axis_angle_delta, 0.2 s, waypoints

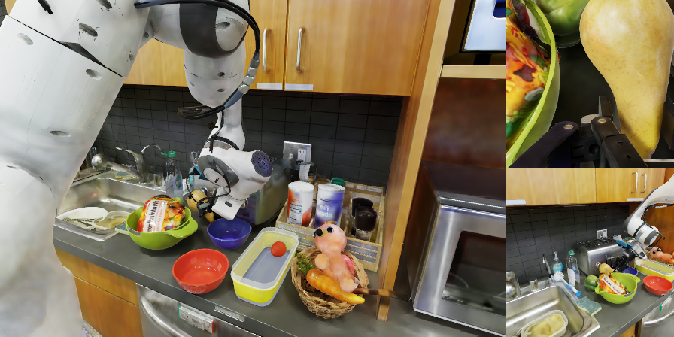R 532 180 70, 17 72 -68, 95 -30 -8, 38. Camera -78 -382 502, 80 51 -32, 54 -84 2

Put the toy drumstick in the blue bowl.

position: -1.4 -2.5 4.1; rotation: -0.95 0.27 0.16 9.1; gripper: 0.0
